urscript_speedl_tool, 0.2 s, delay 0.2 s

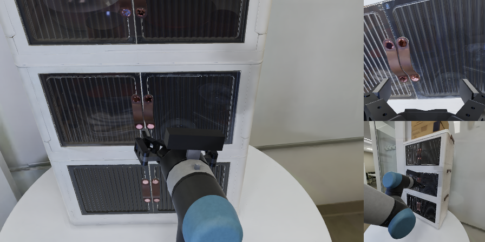R -27 528 538, -23 28 93, 96 23 17, 85. Camera 947, 0 67 74, 100 1 0

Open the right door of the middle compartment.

speedl(in_tool([-0.022, -0.028, 0.000, 0.16, 0.34, -0.27]), a=5)
rq_move(0)
